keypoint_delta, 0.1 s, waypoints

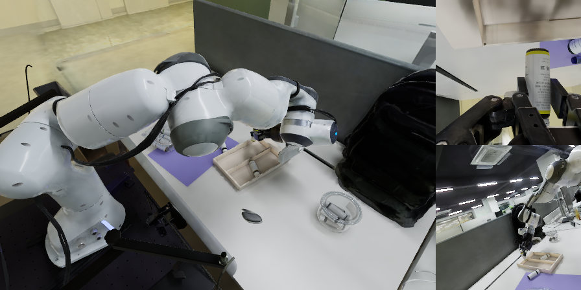R 164 661 746, -57 55 61, -78 -14 -61, 23. Camera 753, 0 70 71, 100 0 0

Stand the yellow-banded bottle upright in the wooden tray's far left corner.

R517539501485482500522494527
